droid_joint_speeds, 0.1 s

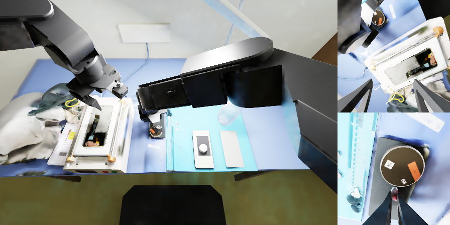R joints -65 -9 115 -61 63 53 -44, 514 78 22, -3 -5 -100, -28 96 -4, 8. L joints 87 -46 -102 102 57 -61 -56, 473 201 235, -2 -5 -100, -85 52 -1, 63. Torso joints 62. Base. Camera 221 25 587, 50 -1 -86, -1 -100 0

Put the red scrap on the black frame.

[0.00, 0.00, 0.00, 0.06, 0.00, 0.00, 0.00, 0.99, 0.00, 0.00, 0.00, 0.00, 0.00, 0.00, 0.00, 0.36, 0.000, 0.000, 0.000, 0.00]
